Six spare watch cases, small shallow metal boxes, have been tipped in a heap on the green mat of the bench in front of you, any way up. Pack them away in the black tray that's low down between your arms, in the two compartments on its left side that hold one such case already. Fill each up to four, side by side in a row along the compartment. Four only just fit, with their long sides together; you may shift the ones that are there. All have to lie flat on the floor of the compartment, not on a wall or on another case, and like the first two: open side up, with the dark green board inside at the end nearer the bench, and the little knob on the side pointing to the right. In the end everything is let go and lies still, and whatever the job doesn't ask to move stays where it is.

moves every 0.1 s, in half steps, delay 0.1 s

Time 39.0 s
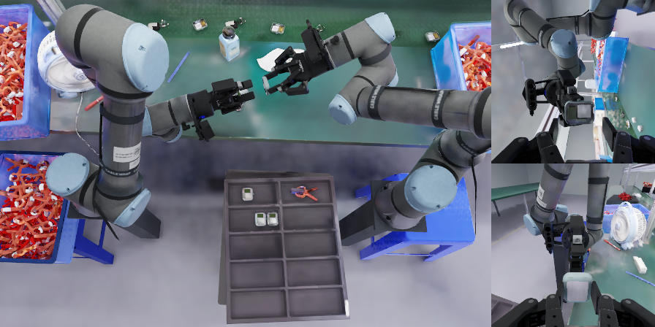C571 R516717377414546477474500597039 L510717375596487526512599503062

L549494508
L535494506
L525496505
L514498502
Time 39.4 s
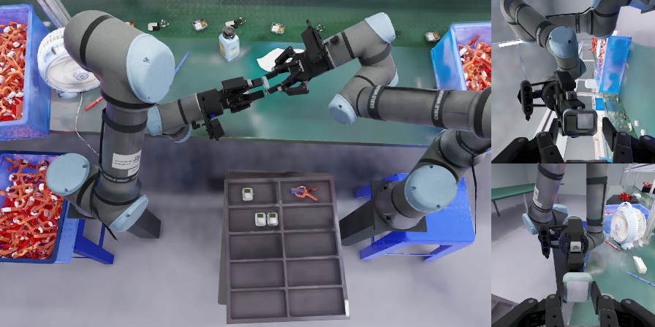C571 R516717377414545477474500597039 L516717376595487527513599502062

L508498501
L506500501500500500472
L504500500500500500472
L502500500500500500472
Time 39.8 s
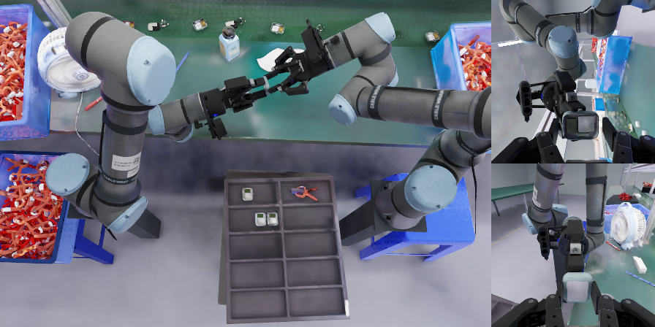C571 R516717377414545477474500597039 L518716376595487527513599502062

hold
L500500500500500500483
L500500500500500500485
L500500500500500500485
